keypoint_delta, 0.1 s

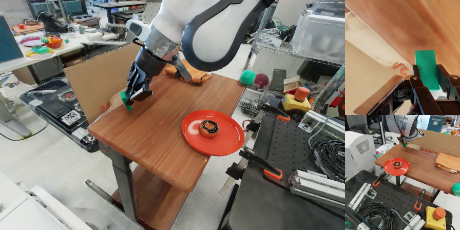R -110 299 421, -49 87 -3, 34 16 -93, 29. Camera 366, 5 65 76, 100 -7 0

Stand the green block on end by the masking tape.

R499521490473476442451462495
